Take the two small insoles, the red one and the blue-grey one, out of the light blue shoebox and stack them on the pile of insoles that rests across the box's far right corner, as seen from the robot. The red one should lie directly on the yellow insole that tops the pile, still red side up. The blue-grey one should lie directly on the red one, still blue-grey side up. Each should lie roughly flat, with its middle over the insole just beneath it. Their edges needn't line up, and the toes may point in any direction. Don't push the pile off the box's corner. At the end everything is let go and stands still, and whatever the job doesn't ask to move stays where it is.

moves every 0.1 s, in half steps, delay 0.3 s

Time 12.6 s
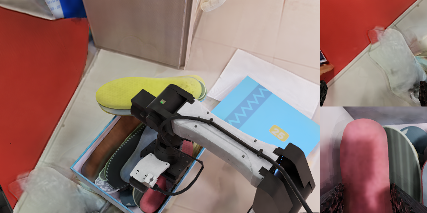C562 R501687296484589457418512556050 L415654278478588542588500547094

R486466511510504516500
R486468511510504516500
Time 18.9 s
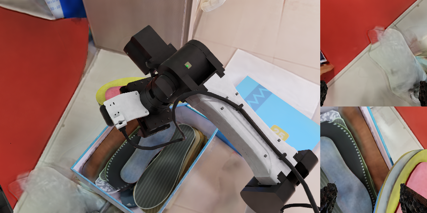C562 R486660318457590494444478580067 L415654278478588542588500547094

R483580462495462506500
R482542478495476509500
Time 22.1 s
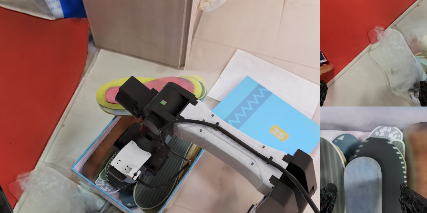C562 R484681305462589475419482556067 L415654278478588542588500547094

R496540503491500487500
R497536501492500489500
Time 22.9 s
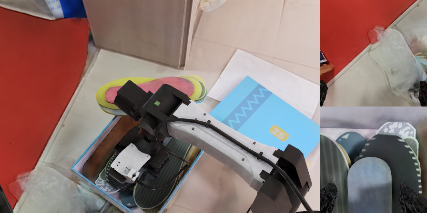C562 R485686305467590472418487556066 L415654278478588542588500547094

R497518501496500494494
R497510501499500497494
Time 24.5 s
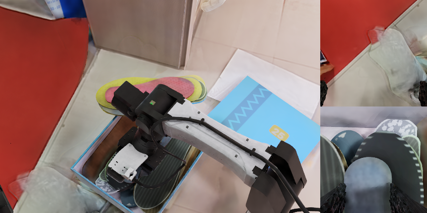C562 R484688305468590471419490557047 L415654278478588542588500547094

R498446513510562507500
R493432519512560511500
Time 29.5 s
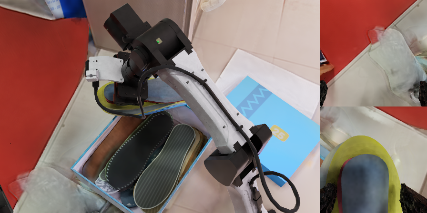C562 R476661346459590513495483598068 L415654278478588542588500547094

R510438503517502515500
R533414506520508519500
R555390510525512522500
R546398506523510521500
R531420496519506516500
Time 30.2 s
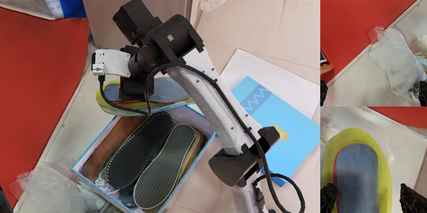C562 R482653349455587521501477597068 L415654278478588542588500547094

R501476489506498505500
R501476489506498505500
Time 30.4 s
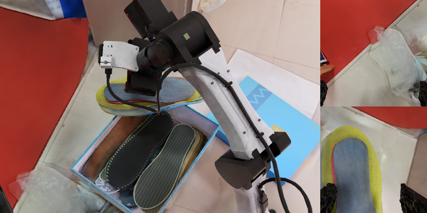C562 R483650349454585523502475597068 L415654278478588542588500547094

R502476492506498505500
R502480492506500505500
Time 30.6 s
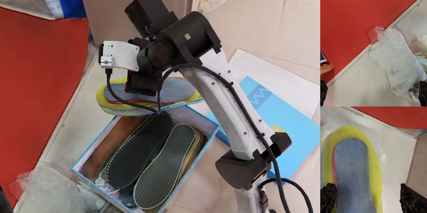C562 R483650349454585523502475597068 L415654278478588542588500547094

R500488496
R497496501
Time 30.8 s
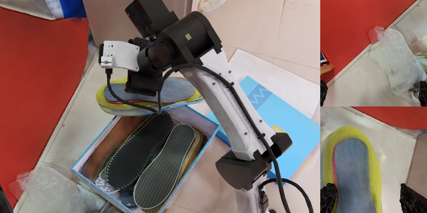C562 R484648348453585524502474596068 L415654278478588542588500547094

R492502507
R492506507
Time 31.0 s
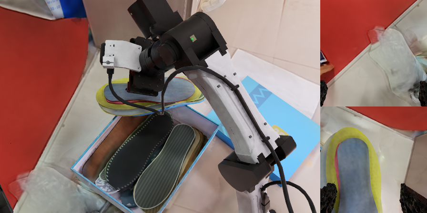C562 R485647347452584525503473596068 L415654278478588542588500547094

R492506507
R494508504
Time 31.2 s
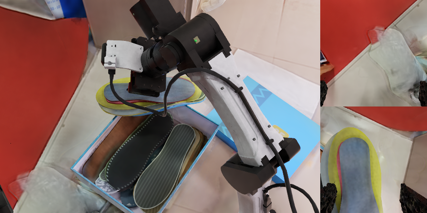C562 R485646347451583526503472596068 L415654278478588542588500547094

R496508503
R496508503
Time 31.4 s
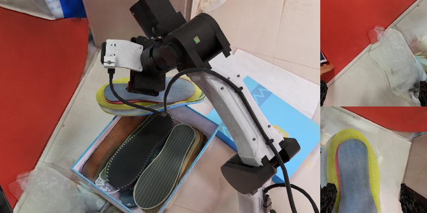C562 R484646347451583527503471596068 L415654278478588542588500547094

R496510503
R496508503
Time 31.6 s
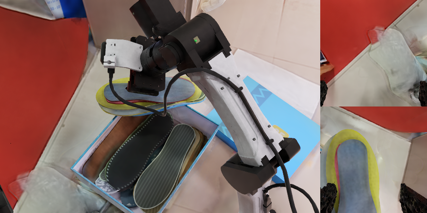C562 R484646347451583527503471596068 L415654278478588542588500547094

R496508503
R496508503
R497508501
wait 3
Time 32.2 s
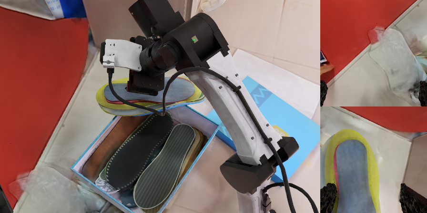C562 R484647348451583526503472596068 L415654278478588542588500547094

hold
hold
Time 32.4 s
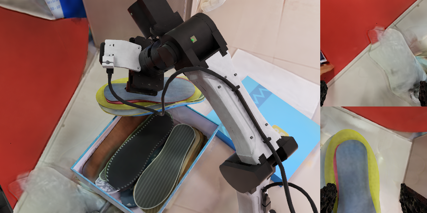C562 R484647348452584526503472596068 L415654278478588542588500547094

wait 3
R501496498
R501496498
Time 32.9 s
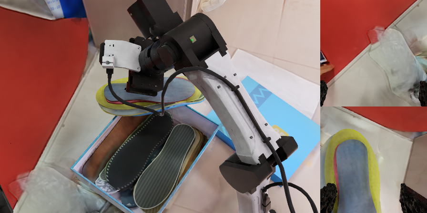C562 R484647348452584526503472596068 L415654278478588542588500547094

R501496498
R501496498
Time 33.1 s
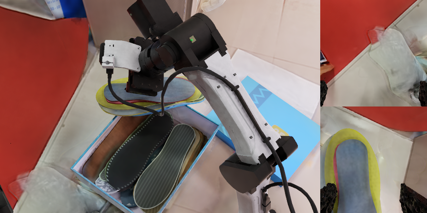C562 R484647348452584526503472596068 L415654278478588542588500547094

R501494498
R501494498
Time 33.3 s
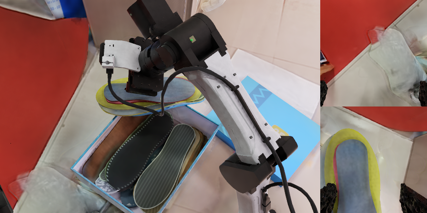C562 R484647348452584526503472596068 L415654278478588542588500547094

R501494498
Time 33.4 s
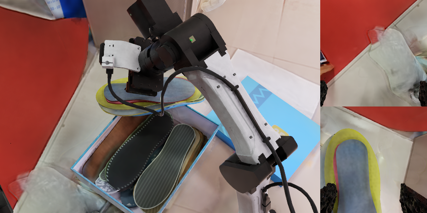C562 R484647348452584526503472596068 L415654278478588542588500547094

done
